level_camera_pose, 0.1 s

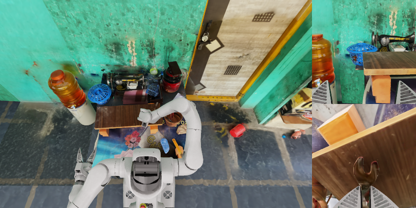R 0 1338 678, 18 87 46, -94 0 35, 13. L -489 1310 363, -4 21 98, 100 0 4, 108. Camera 1507, 2 86 51, 100 -3 0
R500834420518587546406500535013 L378828341496521598600500504108

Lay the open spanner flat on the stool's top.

R499836420517587546406500534000 L378828341496521598600500504110
